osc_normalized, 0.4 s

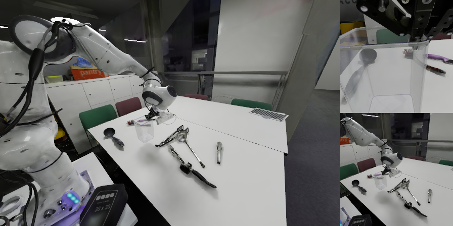R 522 44 216, -2 72 -69, 100 -1 -4, 4. Camera 107 -589 586, 65 64 -41, 68 -73 -6

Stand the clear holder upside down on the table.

[0.001, 0.003, -0.004, 0.000, 0.000, 0.000, 1.00]
